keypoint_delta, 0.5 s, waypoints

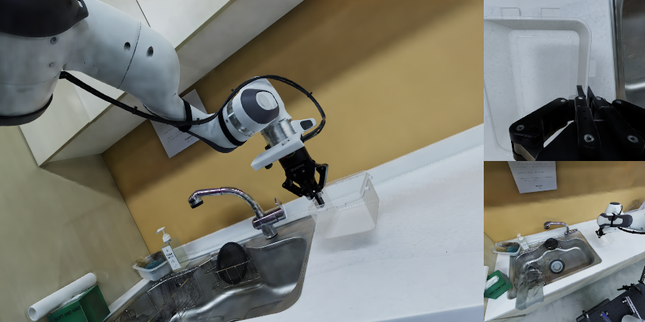R 138 156 596, 3 100 -1, -79 3 61, 6. Camera 260, 2 -4 100, 89 45 0

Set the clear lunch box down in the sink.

R499491498496500499506500492
